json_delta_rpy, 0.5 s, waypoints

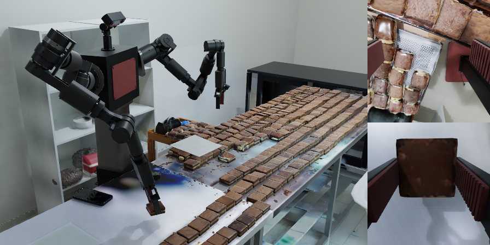R 408 -530 57, 18 18 -97, 69 -73 -1, 54. L 380 467 141, 2 -1 -100, 3 -100 1, 86. Camera 940 -1674 846, -32 88 -34, 94 34 0

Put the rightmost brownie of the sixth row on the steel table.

{"right": {"position": {"x": 2.7, "y": 0.8, "z": -20.5}, "rotation": {"roll": 0.0, "pitch": -0.3, "yaw": 0.1}, "grip": 0.62}}
